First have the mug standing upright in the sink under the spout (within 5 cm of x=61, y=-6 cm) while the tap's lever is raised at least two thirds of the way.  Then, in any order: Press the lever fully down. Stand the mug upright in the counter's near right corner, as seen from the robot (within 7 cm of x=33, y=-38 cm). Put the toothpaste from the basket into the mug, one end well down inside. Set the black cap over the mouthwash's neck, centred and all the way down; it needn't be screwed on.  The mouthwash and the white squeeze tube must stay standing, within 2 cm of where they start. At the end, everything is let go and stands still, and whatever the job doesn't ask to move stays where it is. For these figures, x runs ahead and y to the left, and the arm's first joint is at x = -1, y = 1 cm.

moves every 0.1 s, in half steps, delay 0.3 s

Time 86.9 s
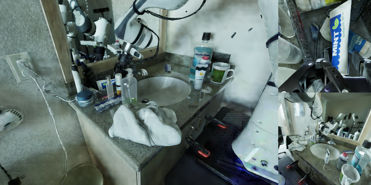C530 R462591436455586478455500589035e562474376

R502500500500500500470
R502500500500500500470
hold
hold
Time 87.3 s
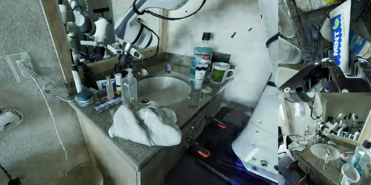C530 R462590436455586478455500589030e563474375

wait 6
R502470500
R502440500
R518402506501500496490
R536372513502502491490
R563356517502502483490
R584354520505504476490
R608368515506504470490
R625386509507506468490
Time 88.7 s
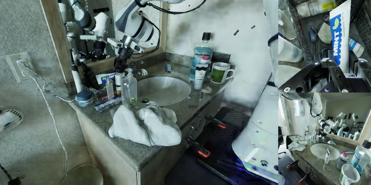C530 R464577439455587479455498589030e567469372

R627418499509506465490
R623442491509506467490
R619460484509506467490
R590476482507506474490
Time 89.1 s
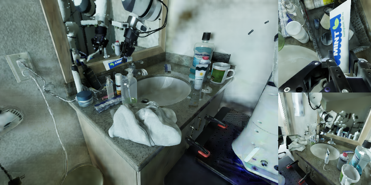C530 R478559443464592483455499589030e574462365

R590476482507508474490
R595472483507508474490
R607468484508508472490
R587470485507506476490
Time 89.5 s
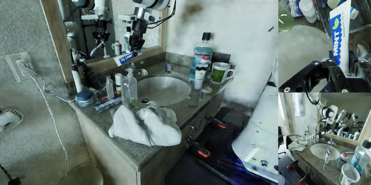C530 R491554443474596488456499590030e580458360

R591468484507506476490
R595466485508508474490
R608464488510508471490
R588470489507508476490
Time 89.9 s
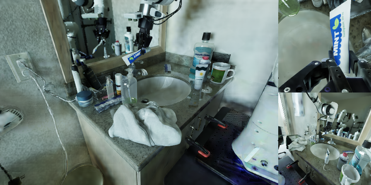C530 R502551443482598491456500590030e584455356

R592468488507508476490
R596468489509508475490
R608464490510508473490
R590470490509508477490
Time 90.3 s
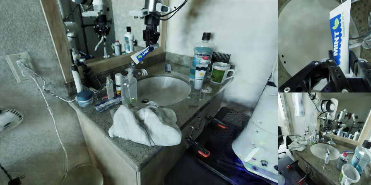C530 R514547443491599494457502590030e589453352

R594468491509508477490
R601468492511508475490
R612466496512508473490
R591470494509508477490
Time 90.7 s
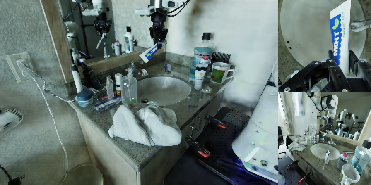C530 R525544443500600498458502591030e593452348

R593470494511508477490
R600470496511508475490
R610470498512508473490
R591474496511508477490
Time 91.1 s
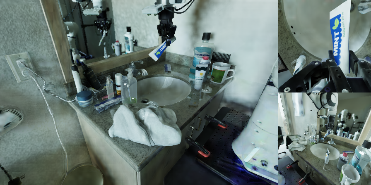C530 R536541443509600501459503591030e597451344

R594474498512508479490
R600474498511508477490
R613472500513508475490
R592474498512508479490
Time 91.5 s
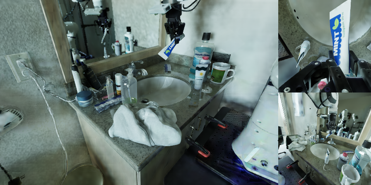C530 R548538443518598505460503592030e600450340

R594474500512508479490
R598474499513508477490
R611474502513508475490
R590478500512508479490
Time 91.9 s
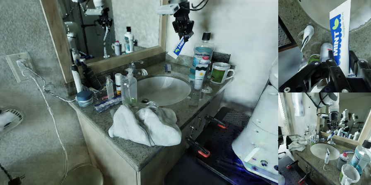C530 R560536444526596508461503592030e603450337

R592478500512506479490
R597478503513506477490
R610478504513506475490
R591480502512506479490
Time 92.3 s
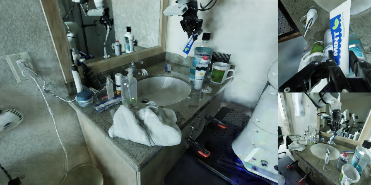C530 R572535445534594510462503593030e605450334

R593480502512506479490
R597478503514506479490
R608478507515506476490
R587480505514506480490
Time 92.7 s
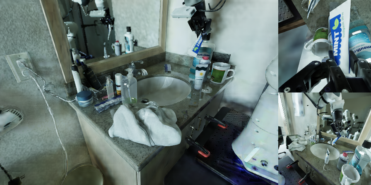C530 R585534446543589513464504593030e607450330

R587480505514504480490
R590480509514504480490
R601480512516504478490
R582482510515504482490
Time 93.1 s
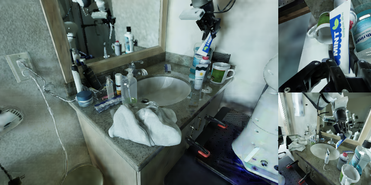C530 R596533447549586515465504594030e609450328

R583490514517502484490
R586496518517500484490
R593500520516500482490
R575498516515502484490
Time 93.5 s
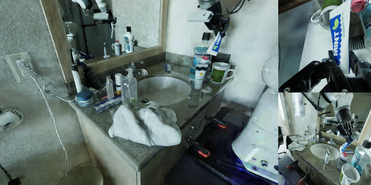C530 R608532448556581516467505594030e610451326

R559508516514502489490
R543514517513500493490
R537518520511500495490
R535518521509500496490
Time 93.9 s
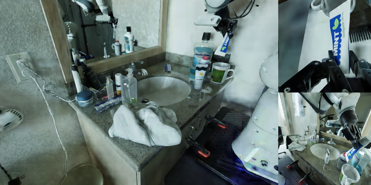C530 R619534449561577518467504594030e610451326

R531516522509500494490
R526512523509500494490
R523510521509500494490
R521508522509502494490
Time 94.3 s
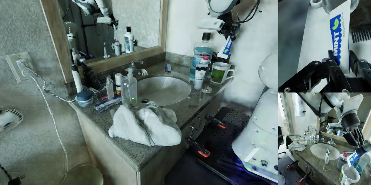C530 R623538450561577519467503594030e610451326

R521506522509502494490
R521506522509500494490
R519502520509500494490
R516498519509500494490
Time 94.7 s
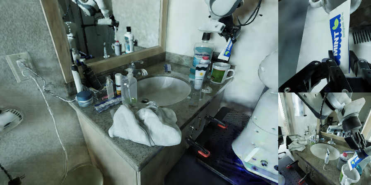C530 R625541451561577518467503594030e610450327

R514496515509500494490
R512494516509500494490
R512492516509500496490
R509494512507500496490
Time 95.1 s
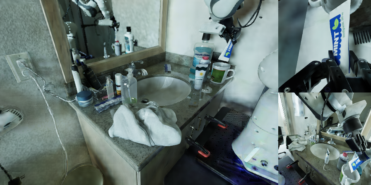C530 R626542452562576519467503594030e610450328

R506496507
R503498503
hold
hold
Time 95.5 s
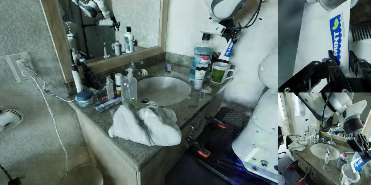C530 R627541453563575521467501594030e610450328

hold
R498530500
R498560500
R498562498
R498576498
